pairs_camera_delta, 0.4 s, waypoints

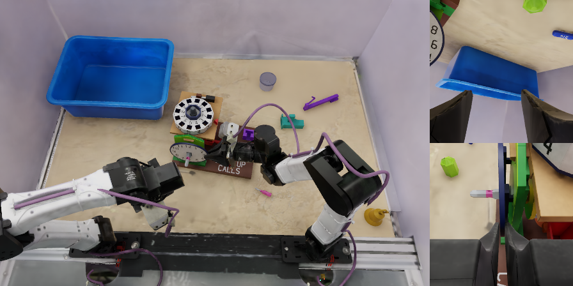R -21 35 951, -97 -8 22, 18 -86 47, 5. L -199 78 853, -11 2 99, -87 49 -11, 56. Camera 963, 2 -47 -88

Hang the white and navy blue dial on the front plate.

R: position x=-3 y=-1 z=+2 rotation rx=-0.2 ry=-1.0 rz=-0.7 grip=-5 | L: position x=+0 y=+0 z=+0 grip=-1
